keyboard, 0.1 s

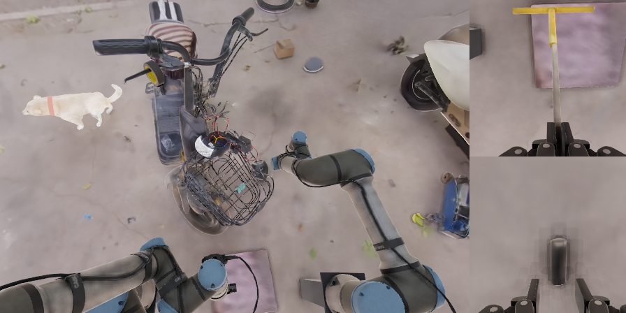R 347 1422 657, 0 100 0, 11 0 -99, 37. L -57 1009 -73, 2 98 -20, 99 1 11, 9. Camera 1467, 0 90 43, 100 0 0

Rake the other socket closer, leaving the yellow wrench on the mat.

R> x1 L> a14 r16 w11 k1 x9
